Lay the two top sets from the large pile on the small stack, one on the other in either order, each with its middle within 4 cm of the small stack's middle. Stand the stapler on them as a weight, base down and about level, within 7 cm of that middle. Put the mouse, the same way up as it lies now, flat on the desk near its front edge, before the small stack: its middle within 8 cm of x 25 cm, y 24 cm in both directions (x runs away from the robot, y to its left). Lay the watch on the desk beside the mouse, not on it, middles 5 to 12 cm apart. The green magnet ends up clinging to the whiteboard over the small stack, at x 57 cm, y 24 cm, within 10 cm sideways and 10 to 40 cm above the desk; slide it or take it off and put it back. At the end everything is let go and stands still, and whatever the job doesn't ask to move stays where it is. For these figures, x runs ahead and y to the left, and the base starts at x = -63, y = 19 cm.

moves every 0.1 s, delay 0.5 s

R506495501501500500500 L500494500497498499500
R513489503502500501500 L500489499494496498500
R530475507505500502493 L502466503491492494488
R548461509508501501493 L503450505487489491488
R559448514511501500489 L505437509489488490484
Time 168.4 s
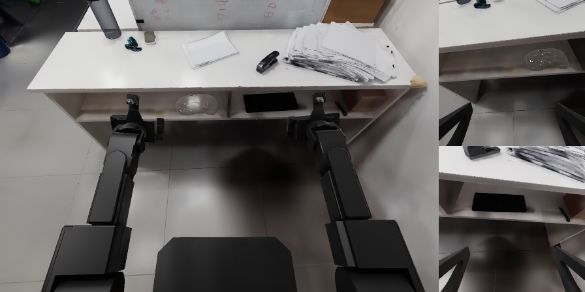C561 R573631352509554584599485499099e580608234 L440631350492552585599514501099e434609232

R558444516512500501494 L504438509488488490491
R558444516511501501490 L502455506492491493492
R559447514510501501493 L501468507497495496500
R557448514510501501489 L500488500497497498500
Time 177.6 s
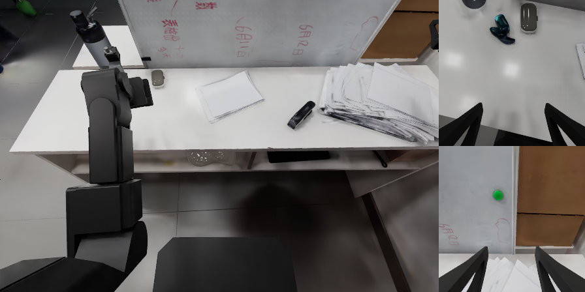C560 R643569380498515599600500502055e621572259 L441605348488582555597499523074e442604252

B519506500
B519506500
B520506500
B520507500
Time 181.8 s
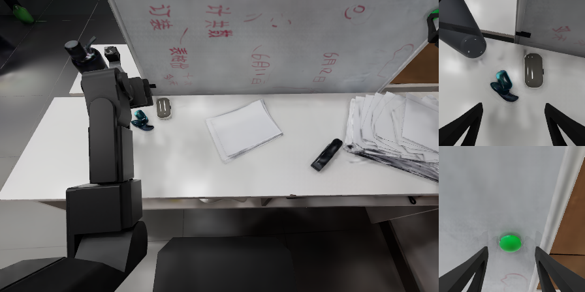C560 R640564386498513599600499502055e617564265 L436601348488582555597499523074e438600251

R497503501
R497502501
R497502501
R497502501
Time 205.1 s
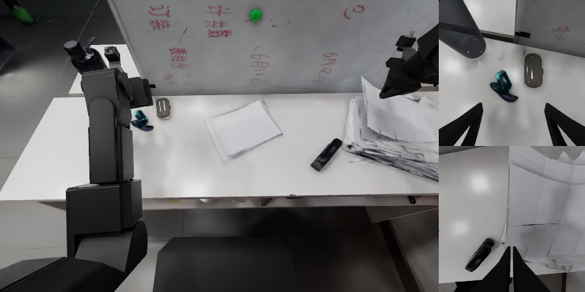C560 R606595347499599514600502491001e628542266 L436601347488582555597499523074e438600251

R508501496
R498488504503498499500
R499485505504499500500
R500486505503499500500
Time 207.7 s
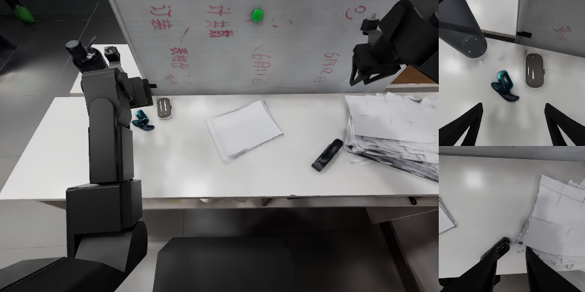C560 R592593350512599512599488500033e623541277 L438605347488582556598499522074e439603251

R514529496497504497500e491503507
R508528491496502499500e493499506
R504513495497499497500
R500500503
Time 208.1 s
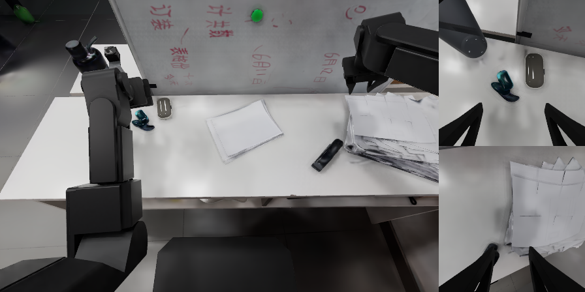C560 R598602352536593498591464481040e614535288 L438605347488582556598499522074e439603251

R498500503
R498504500
R498504500
R497504500
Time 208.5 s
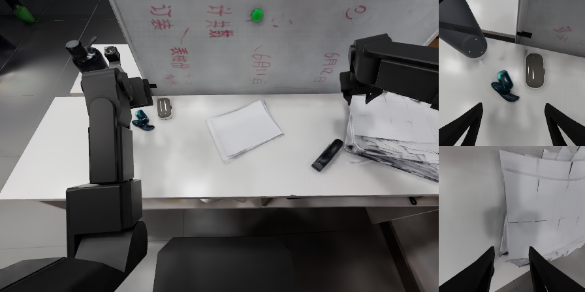C560 R603612350539592493589460478040e611536290 L438605347488582556598499522074e439603251

R498503500
R500503499
R501502499
R500502499
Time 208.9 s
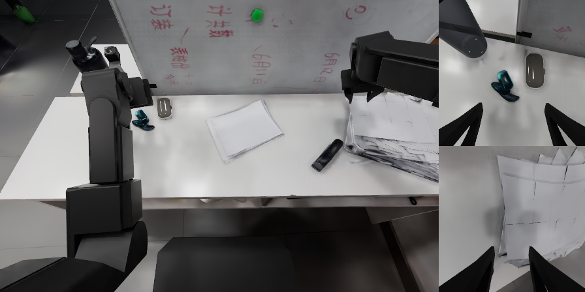C560 R604611351540592494589460478040e611535291 L438605347488582556598499522074e439603251

R499502499
R499501499
hold
hold
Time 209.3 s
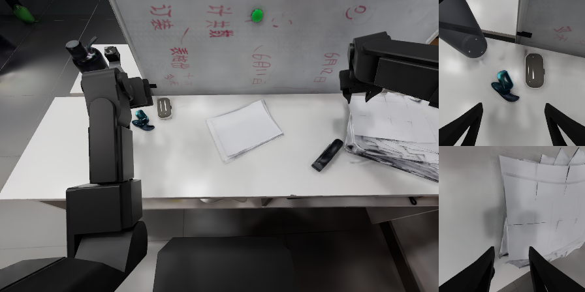C560 R603611351540591494589460478040e610535291 L438605347488582556598499522074e439603251

hold
R501505498
R502510495
R505520491498500500500
R508528487496501501500e497506501
R512530489497502500500e496507502
R515524495499500497500
R511520498
R509520495
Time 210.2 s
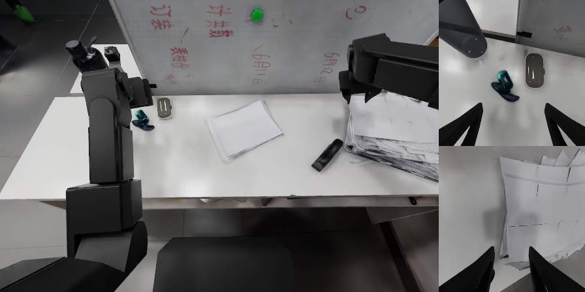C560 R603613351540591495589460478040e610536291 L438605347488582556598499522074e439603251

R507513497
R505509498
R502506499
R500504498e498499502
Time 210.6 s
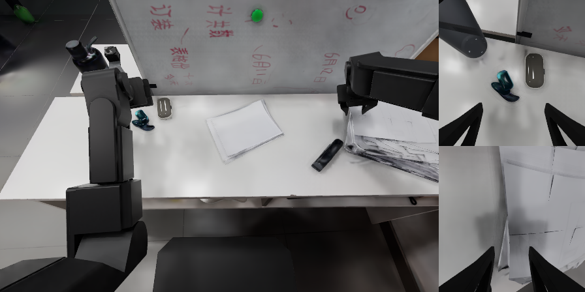C560 R607623348540591492589460479040e609539291 L438605347488582556598499522074e439603251

R499503498
hold
hold
R501502499
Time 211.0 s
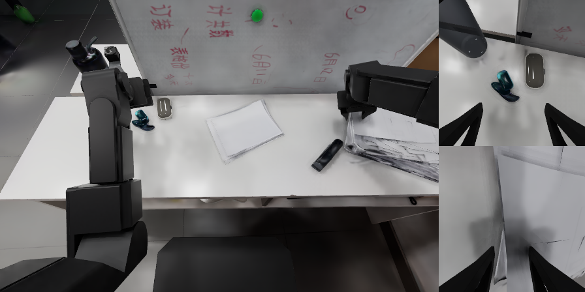C560 R609627347540591492589459479040e608541291 L438605347488582556598499522074e439603251

R502503500
R502503500
R502502499
R502502499
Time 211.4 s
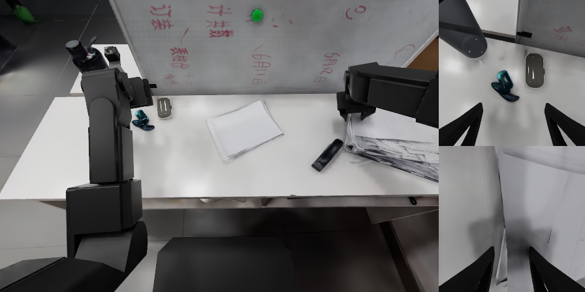C560 R609628347540591492589460479040e608541291 L438605347488582556598499522074e439603251

R502502499
R502502499
R502502498
R501502498
R501502498
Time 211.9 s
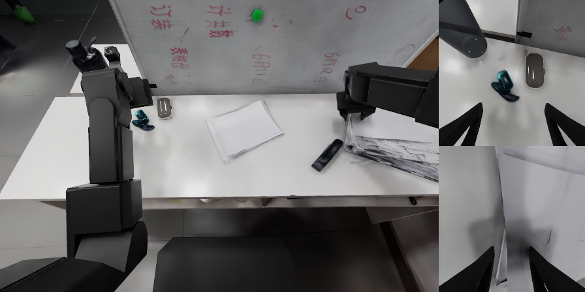C560 R609629347540591492589460479040e607541292 L438605347488582556598499522074e439603251

R501502498
R501502498
R501502498
R501502498
R501502498
R501501498499500500460
R501501498499500500460
R496502499500499501473
R498503496499500500490
R498503497499499501491
R498504497499499501491
R498503497
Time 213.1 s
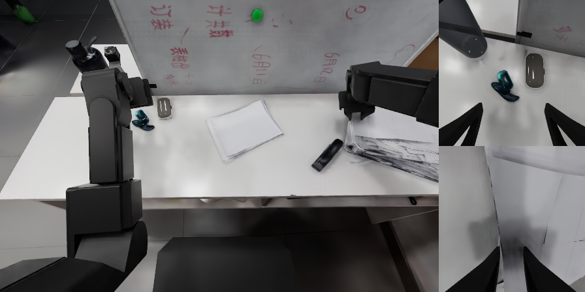C560 R610628348540591491588459477019e607541292 L438605347488582556598499522074e439603251

R498503497
R498503497
R498503496
R498503497
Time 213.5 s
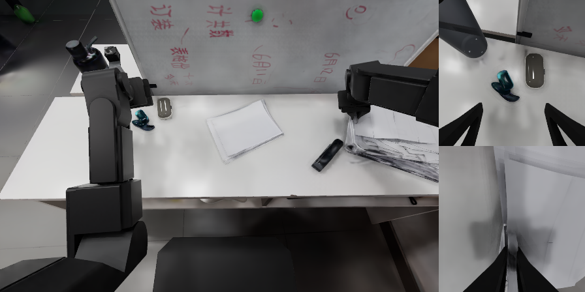C560 R610628348540591492589459478010e607541292 L438605347488582556598499522074e439603251

R498503497
R498504497
R498503497
R498503497
R498503497
R498503497
R498503497
R498503497
R496497497
R494491498
R490479500
R488467503
R489465508502497500491
R491466514504497500491
R494478511504498501491
R498485508503498500491e501486503
R500488507e500488503
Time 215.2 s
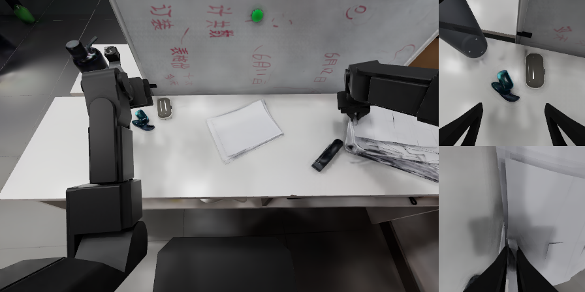C560 R608626345539591487588459478010e608540292 L438605347488582556598499522074e439603251

R499486509503499500491
R497487510504499501491
R497487509503499501491
R498489508
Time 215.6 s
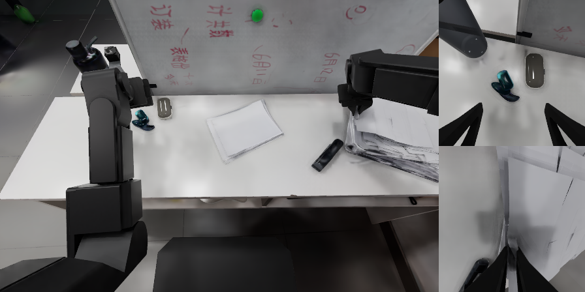C560 R605620346539591488589459479010e609536292 L438605347488582556598499522074e439603251

R500493506
R500497502
hold
hold
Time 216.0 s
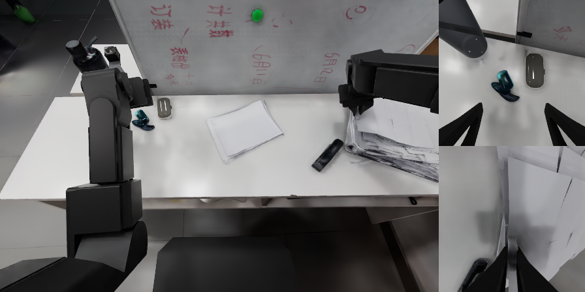C560 R605619346539591489589459479010e609534292 L438605347488582556598499522074e439603251

hold
R497494501
R493490501
R484480503501498501491
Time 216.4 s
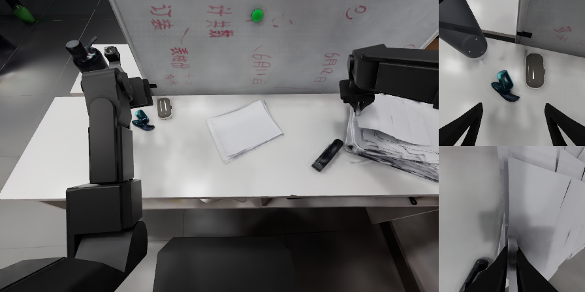C560 R605617347539591490589460479010e609533293 L438605347488582556598499522074e439603251

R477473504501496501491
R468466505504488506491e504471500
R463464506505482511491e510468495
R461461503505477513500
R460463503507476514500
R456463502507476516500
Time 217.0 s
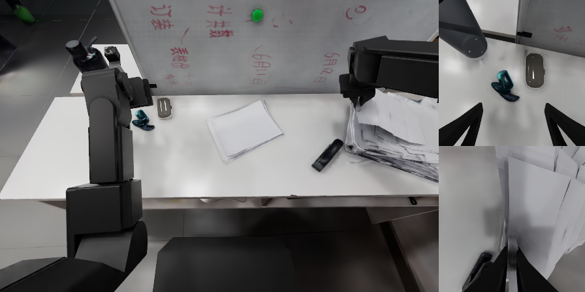C560 R601611348538592491589461479010e610529293 L438605347488582556598499522074e439603251

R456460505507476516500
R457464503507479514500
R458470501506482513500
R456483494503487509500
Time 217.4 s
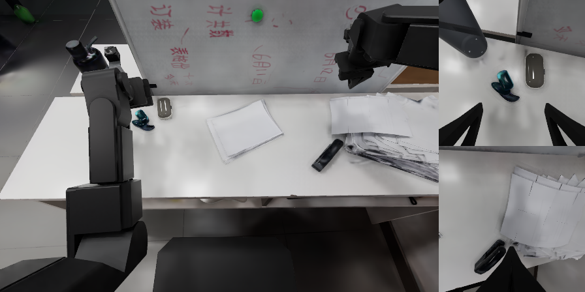C560 R588596352525597508597475501000e613519290 L438605347488582556598499522074e439603251

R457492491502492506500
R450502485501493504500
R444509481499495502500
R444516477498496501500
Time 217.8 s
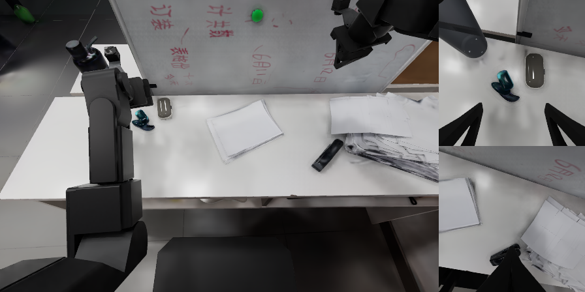C560 R570581354499598522595494531000e618515286 L438605347488582556598499522074e439603251

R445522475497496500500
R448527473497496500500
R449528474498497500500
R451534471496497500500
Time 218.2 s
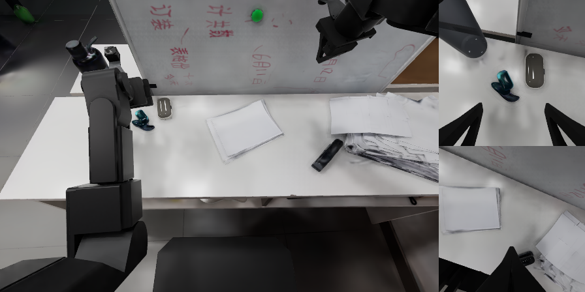C560 R556577352491596527592498538000e616515288 L438605347488582556598499522074e439603251

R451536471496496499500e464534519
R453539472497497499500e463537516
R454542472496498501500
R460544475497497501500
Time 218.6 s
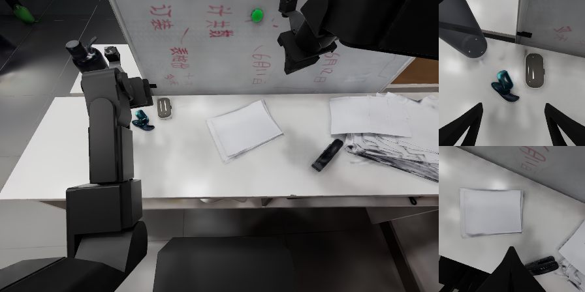C560 R537581346490596527592499539000e606519296 L438605347488582556598499522074e439603251

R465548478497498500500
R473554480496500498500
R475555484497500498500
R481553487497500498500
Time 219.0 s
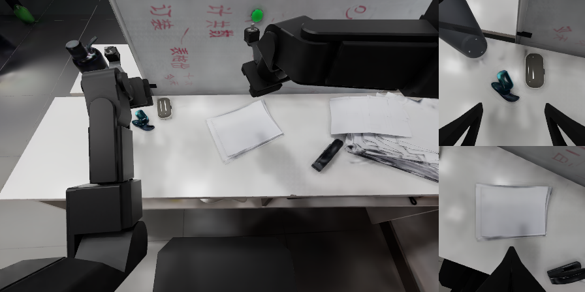C560 R520592338490596527592499539000e593530303 L438605347488582556598499522074e439603251

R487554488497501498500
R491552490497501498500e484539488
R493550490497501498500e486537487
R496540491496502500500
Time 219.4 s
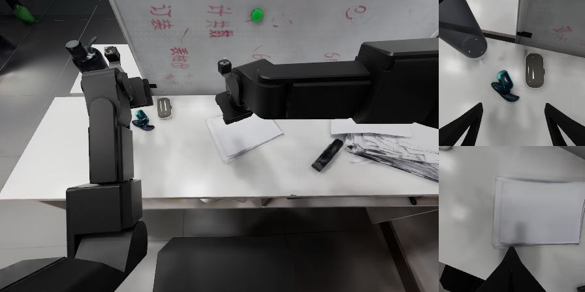C560 R506608331488596526591500542000e581542305 L438605347488582556598499522074e439603251

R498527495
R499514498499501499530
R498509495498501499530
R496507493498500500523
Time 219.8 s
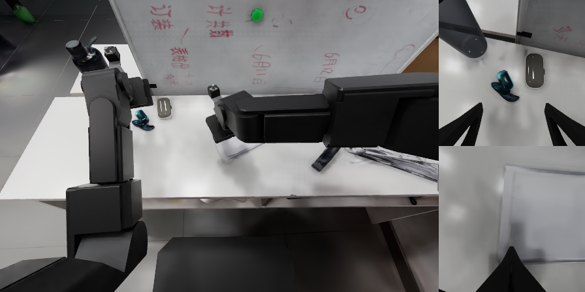C560 R501625329489596526590499543000e574554303 L438605347488582556598499522074e439603251

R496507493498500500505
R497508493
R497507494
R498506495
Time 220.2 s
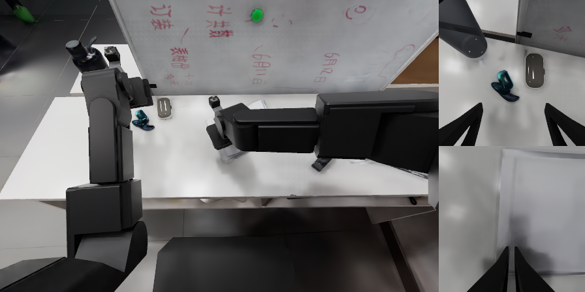C560 R501632329489596526591499541015e573560301 L438605347488582556598499522074e439603251

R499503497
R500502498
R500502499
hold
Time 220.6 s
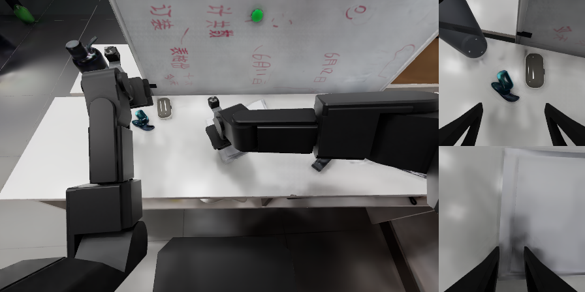C560 R500632328489596525591500541028e573560301 L438605347488582556598499522074e439603251

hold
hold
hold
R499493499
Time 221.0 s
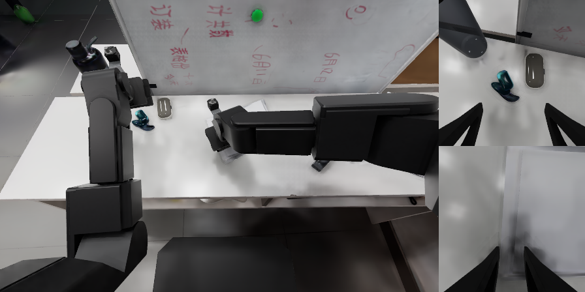C560 R500633328489596524591500541028e572561300 L438605347488582556598499522074e439603251

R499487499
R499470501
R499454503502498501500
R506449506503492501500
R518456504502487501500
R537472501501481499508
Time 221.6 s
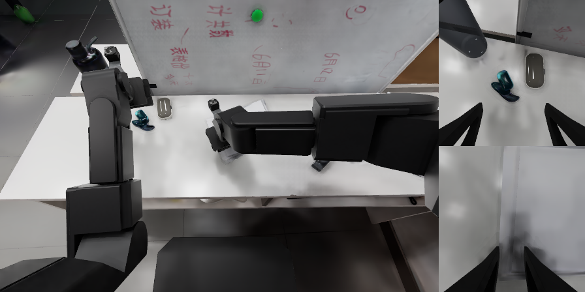C560 R501633327490597523592499540028e572560301 L438605347488582556598499522074e439603251

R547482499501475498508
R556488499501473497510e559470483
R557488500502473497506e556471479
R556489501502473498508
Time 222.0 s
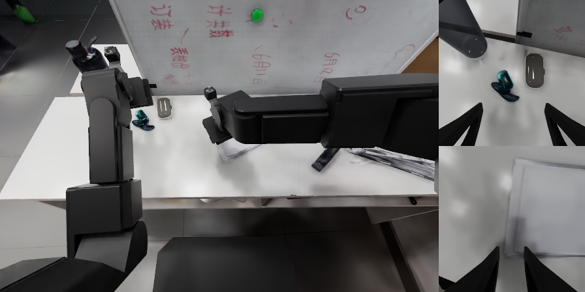C560 R500620326488597522588500547028e576552303 L438605347488582556598499522074e439603251

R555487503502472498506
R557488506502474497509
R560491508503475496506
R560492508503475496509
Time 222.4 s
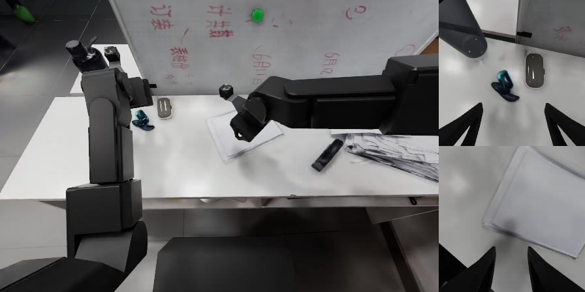C560 R517615324481597515563500577038e595540300 L438605347488582556598499522074e439603251

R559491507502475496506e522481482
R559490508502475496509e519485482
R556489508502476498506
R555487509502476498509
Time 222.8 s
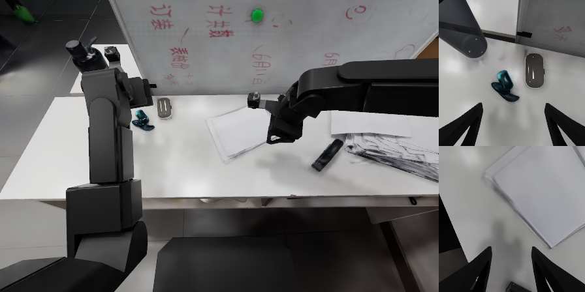C560 R535611321477597505522500598047e610529292 L438605347488582556598499522074e439603251

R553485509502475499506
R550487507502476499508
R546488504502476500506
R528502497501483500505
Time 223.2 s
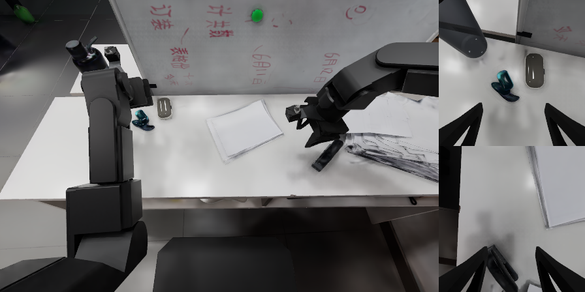C560 R557611318480598495477501597057e618523286 L438605347488582556598499522074e439603251

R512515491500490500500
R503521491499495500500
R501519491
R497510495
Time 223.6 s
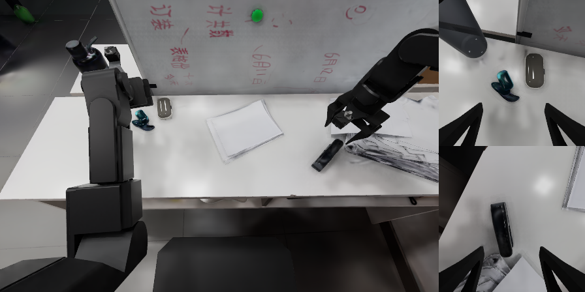C560 R579609320486598489441501581066e623520281 L438605347488582556598499522074e439603251

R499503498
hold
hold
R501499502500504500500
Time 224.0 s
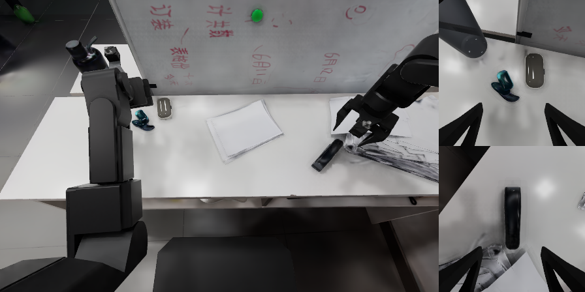C560 R585614319488599489431500572068e624519280 L438605347488582556598499522074e439603251

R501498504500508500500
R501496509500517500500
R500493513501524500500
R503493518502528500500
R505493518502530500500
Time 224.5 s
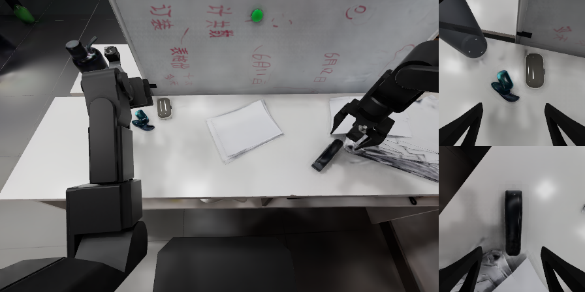C560 R584615318488598488431500573068e623520280 L438605347488582556598499522074e439603251

R509496519502531499500
R511497517502531499500
R514500516503530497495
R513501513503529497495
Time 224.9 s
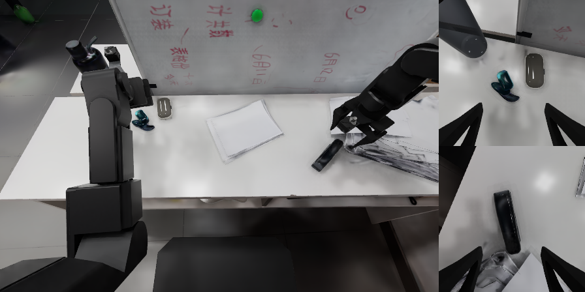C560 R582614321485598491453501588068e624523279 L438605347488582556598499522074e439603251

R511504510502529497492
R510505509502528497500
R505504508502527497494
R503503508503527498500e503514493
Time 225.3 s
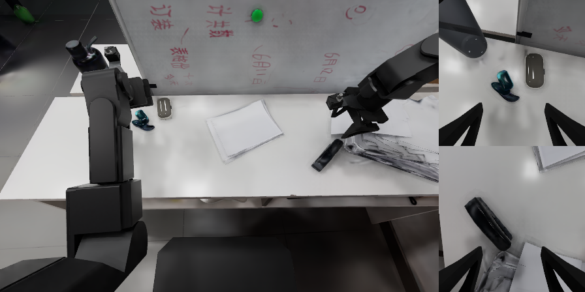C560 R582612329483599502495497600068e626526277 L438605347488582556598499522074e439603251

R501501511504527499493e502516494
R499501512504527499495
R499499513504527498493
R492499514504525500500
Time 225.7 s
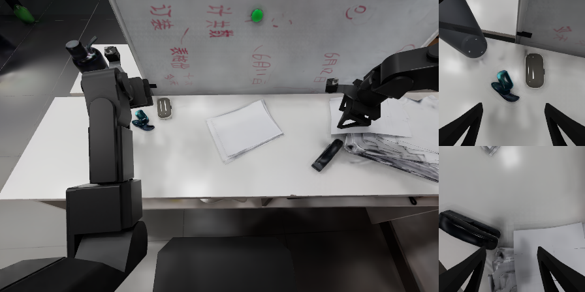C560 R586613336492599512539492592059e627527275 L438605347488582556598499522074e439603251

R493501514504525499493
R496501514504526499495
R497501515504527499493
R499502516504528498500
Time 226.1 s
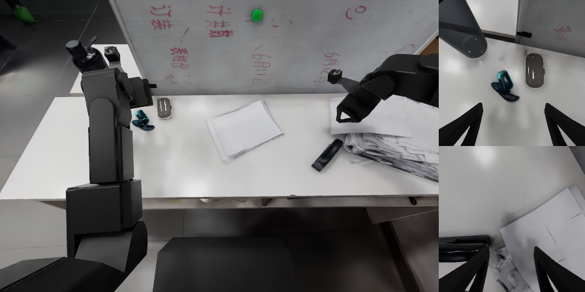C560 R591615342505598519574484565051e627533274 L438605347488582556598499522074e439603251

R501503516504528498494
R502503516504528498500e478517516
R506510515503522498495
R508518514502515499500
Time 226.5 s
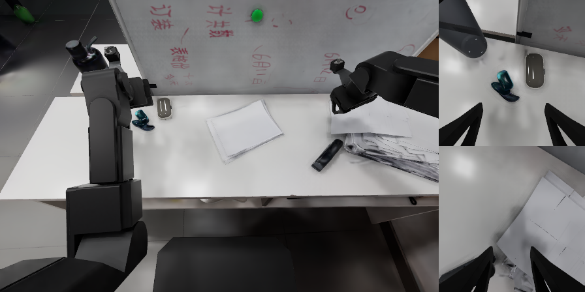C560 R591615348516597521593478529042e622538278 L438605347488582556598499522074e439603251

R511520507500509499500
R511516503500504500500
R506508501
R502502500
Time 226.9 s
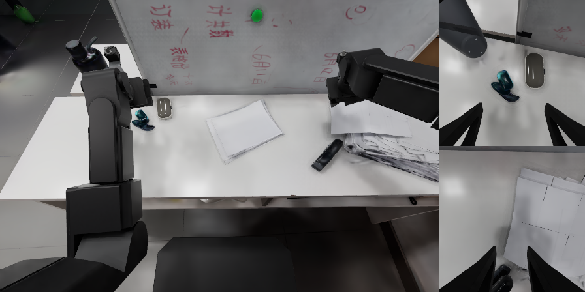C560 R591617353527595517596475489035e615544284 L438605347488582556598499522074e439603251

R500499502
R499498502
R499498502
R499498501
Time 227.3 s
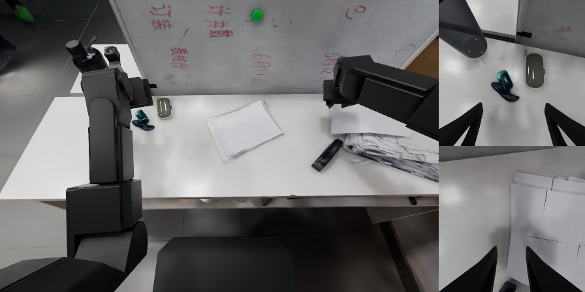C560 R594623356530594515594473480033e610548287 L438605347488582556598499522074e439603251

R499499501
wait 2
R501505501
R503510502
R507520500
